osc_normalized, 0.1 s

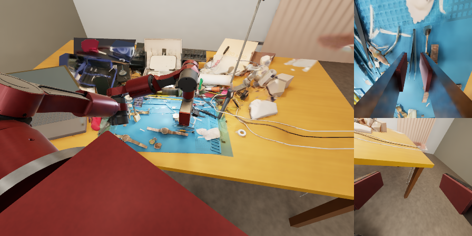R 428 -425 89, 94 -1 -33, 9 -95 29, 92. L 517 304 44, -1 0 -100, -90 -43 0, 19. Base. Head 37 49. Camera 81 35 656, 53 39 -75, 60 -80 0

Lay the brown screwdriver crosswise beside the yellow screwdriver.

[0.000, 0.000, 0.000, 0.000, 0.000, 0.000, -0.99, -0.016, 0.005, -0.010, 0.000, 0.004, -0.316, 0.58, 0.000, 0.000, 0.000, 0.000, 0.000]
